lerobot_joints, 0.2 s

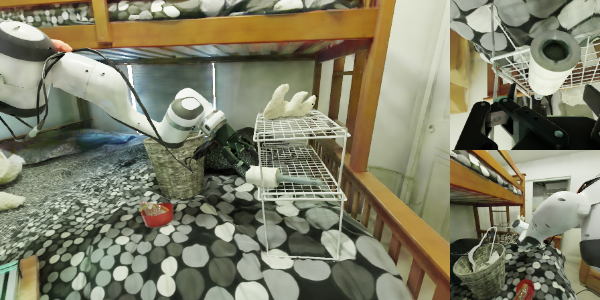R joints 68 62 -67 -99 7 142 87, 731 44 232, 37 -67 -64, 91 41 10, 88. Camera 219 -481 510, 57 77 -30, 80 -60 -1
{"j1.pos": 67.7, "j2.pos": 62.5, "j3.pos": -66.7, "j4.pos": -98.8, "j5.pos": 6.8, "j6.pos": 142.5, "j7.pos": 87.4, "grip.pos": 100}

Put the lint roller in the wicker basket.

{"j1.pos": 67.5, "j2.pos": 62.6, "j3.pos": -66.4, "j4.pos": -98.7, "j5.pos": 7.0, "j6.pos": 142.8, "j7.pos": 87.7, "grip.pos": 100}
